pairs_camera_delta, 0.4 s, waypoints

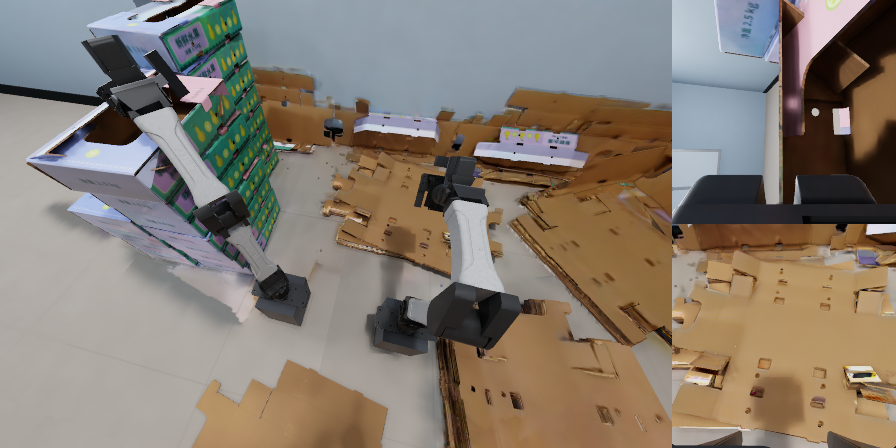R 312 -60 711, 18 -20 96, 97 21 -13, 73. L -550 -294 524, -73 -38 57, 30 56 77, 1. Camera 959, 0 -56 -83

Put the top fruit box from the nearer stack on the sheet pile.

R: position x=+0 y=+0 z=+0 | L: position x=+18 y=-27 z=-40 rotation rx=+0.3 ry=-7.9 rz=+5.2 grip=-1
